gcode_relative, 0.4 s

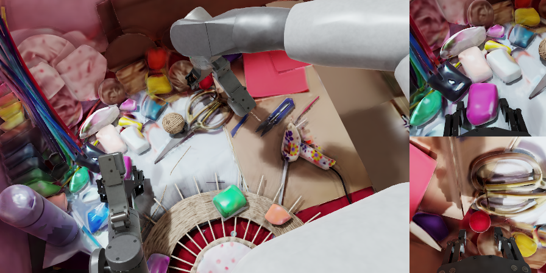R 564 -86 47, 26 -8 -96, -34 92 -17, 45. L 421 164 13, 82 -8 -57, -13 -99 -5, 57. Camera 116 85 832, 36 -14 -92, -36 -93 0

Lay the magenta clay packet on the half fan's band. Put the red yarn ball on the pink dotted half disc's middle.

T1 G91 G1 X3.2 Y-0.7 Z-23.3 A-1.4 B-0.6 C0.2 S41.0
T2 G91 G1 X1.1 Y0.1 Z0.3 A0.5 B0.1 C0.1 S20.1
